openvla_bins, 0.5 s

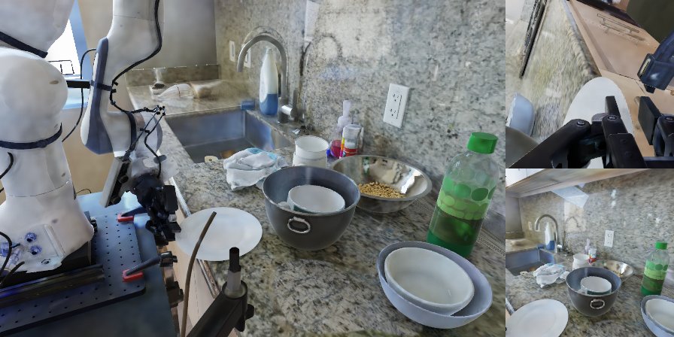R -174 138 719, 52 60 -60, -44 80 42, 22. Camera 631, 0 -89 -45

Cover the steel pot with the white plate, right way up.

128 129 127 129 129 129 63
